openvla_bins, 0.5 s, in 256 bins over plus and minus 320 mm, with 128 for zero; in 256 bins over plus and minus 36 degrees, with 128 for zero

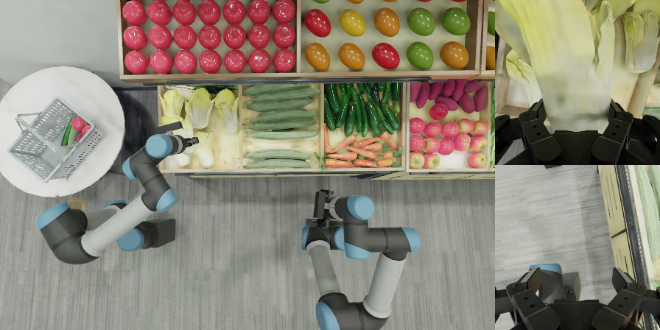R 274 176 1148, -26 17 95, 15 -96 21, 85. L -259 -90 1217, 11 -10 99, 96 -24 -13, 69. Camera 1651, 0 -14 -99

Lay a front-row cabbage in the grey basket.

128 128 128 128 128 128 255 64 94 136 119 122 104 89
